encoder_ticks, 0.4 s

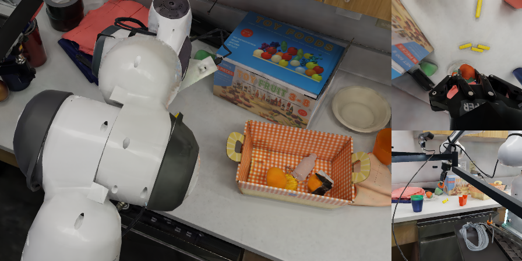R joints 2 28 28 -111 -5 149 -45, 587 347 132, 12 25 -96, -97 26 -5, 41. Camera 66 -216 1060, 42 36 -84, 66 -76 0
2074,2366,2363,791,1988,3740,1532,41

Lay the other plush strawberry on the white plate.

2168,2415,2312,812,1983,3839,1692,1
